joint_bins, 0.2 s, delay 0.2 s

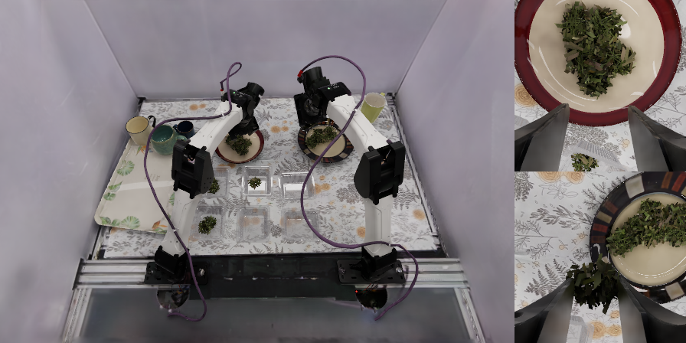R joints 21 121 118 -53 5 7, 480 -129 172, 55 12 -83, 22 -98 1, 38. L joints -27 136 131 -67 -22 -50, 474 106 111, 43 20 -88, 45 -89 1, 53. Camera -183 28 944, 51 2 -86, 0 -100 -2

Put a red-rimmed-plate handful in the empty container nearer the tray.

128 128 128 128 129 128 106 127 127 125 131 127 128 158
